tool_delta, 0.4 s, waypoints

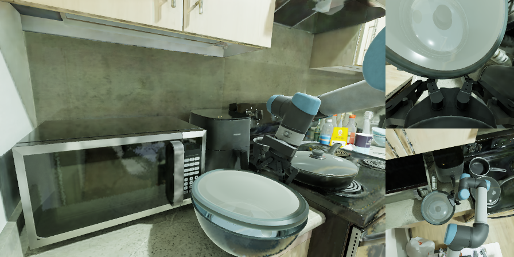R 259 299 582, -28 96 8, -68 -25 69, 62. Camera 407, 1 21 98, 100 -3 0

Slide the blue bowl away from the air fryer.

R536497503500500500499
